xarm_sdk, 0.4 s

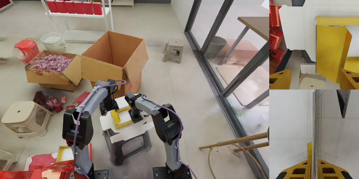R 326 -36 525, -3 4 -100, -94 -34 1, 3. L 345 125 617, -6 -1 -100, 34 -94 -1, 57. Camera -65 -1 1345, 63 -4 -77, -5 -100 2
right.set_servo_cartesian([325.7, -36.3, 525.5, 179.3, 2.5, -70.4])
right.set_gripper_position(28)
left.set_servo_cartesian([344.9, 125.2, 616.7, -179.4, 3.7, 19.8])
left.set_gripper_position(519)

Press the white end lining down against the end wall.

right.set_servo_cartesian([325.7, -36.2, 525.5, 179.3, 2.5, -70.5])
right.set_gripper_position(0)
left.set_servo_cartesian([353.8, 117.1, 557.9, -180.9, 2.4, 19.4])
left.set_gripper_position(609)
